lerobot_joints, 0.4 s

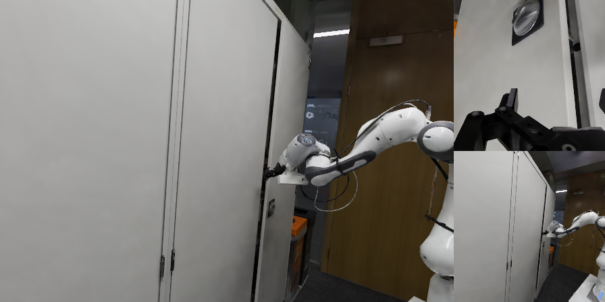R joints -13 -1 21 -119 -55 152 73, 687 54 409, 70 -30 -64, 39 92 -1, 87. Camera -140 965 641, 80 -59 -9, -58 -81 8
{"j1.pos": -13.3, "j2.pos": -1.2, "j3.pos": 20.8, "j4.pos": -118.5, "j5.pos": -55.2, "j6.pos": 152.3, "j7.pos": 72.8, "grip.pos": 100}

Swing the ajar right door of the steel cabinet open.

{"j1.pos": -14.0, "j2.pos": 2.1, "j3.pos": 20.6, "j4.pos": -114.9, "j5.pos": -55.6, "j6.pos": 152.2, "j7.pos": 71.5, "grip.pos": 100}
